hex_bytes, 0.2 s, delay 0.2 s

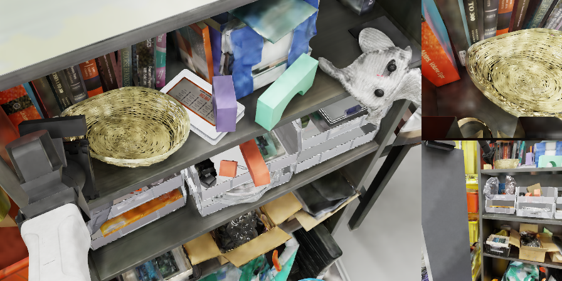R -229 720 366, -9 64 76, 99 0 12, 20. Camera 1134, 0 85 53, 100 0 0

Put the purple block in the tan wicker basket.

88B8D169481C8F07C5B6B
